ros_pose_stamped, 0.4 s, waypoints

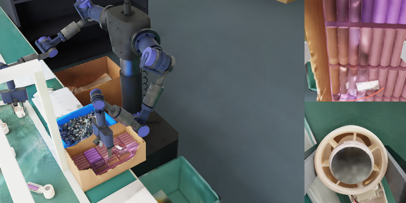R 689 -266 15, 4 10 -99, 94 -34 0, 53. L 416 489 136, 2 3 -100, 4 -100 -3, 90. Camera 822 1504 1324, -45 -64 -63, -82 58 0
right_pose: {position: {x: 0.6891, y: -0.2656, z: 0.0148}, orientation: {x: -0.818, y: -0.572, z: -0.046, w: 0.031}}
right_gripper: {position: 0.0533}
left_pose: {position: {x: 0.4164, y: 0.4888, z: 0.1364}, orientation: {x: -1.000, y: -0.018, z: -0.008, w: 0.014}}
left_gripper: {position: 0.0896}

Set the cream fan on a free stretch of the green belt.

right_pose: {position: {x: 0.6910, y: -0.2639, z: 0.0144}, orientation: {x: -0.817, y: -0.573, z: -0.049, w: 0.032}}
right_gripper: {position: 0.0418}
left_pose: {position: {x: 0.4174, y: 0.4868, z: 0.1362}, orientation: {x: -1.000, y: -0.018, z: -0.008, w: 0.014}}
